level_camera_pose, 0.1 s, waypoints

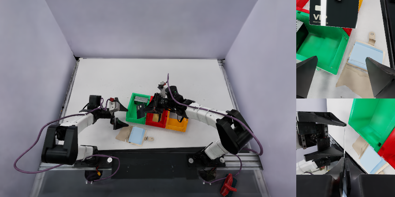R -9 803 412, -84 47 25, 51 86 8, 0. L -118 848 387, 96 25 9, 11 -7 -99, 90. Camera 957, 0 86 52, 100 -1 0
R498701353416547525551586508000 L470712347596525509511493401090

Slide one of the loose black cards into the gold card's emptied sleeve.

R498701353413542525544590503000 L479705351598515510510499400089
